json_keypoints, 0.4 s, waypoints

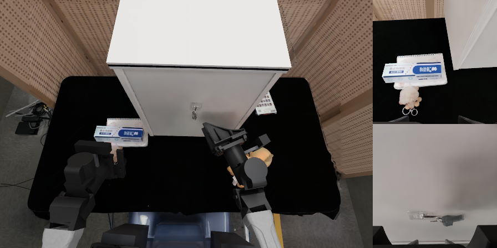R 441 -63 357, 88 47 -1, -1 -1 -100, 40. L 337 245 236, 74 -1 -67, -1 -100 1, 73. Camera 233 -13 920, 36 2 -93, 8 -100 1
{"right": {"points": [334.5, -118.7, 358.4, 440.8, -62.4, 387.0, 440.3, -62.8, 327.3]}, "left": {"points": [248.2, 246.7, 317.3, 336.3, 198.3, 236.8, 337.4, 291.7, 236.0]}}

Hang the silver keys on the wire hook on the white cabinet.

{"right": {"points": [312.2, -128.2, 371.1, 418.9, -71.4, 397.3, 417.2, -72.0, 337.8]}, "left": {"points": [248.3, 246.7, 317.3, 336.3, 198.3, 236.6, 337.3, 291.7, 235.8]}}
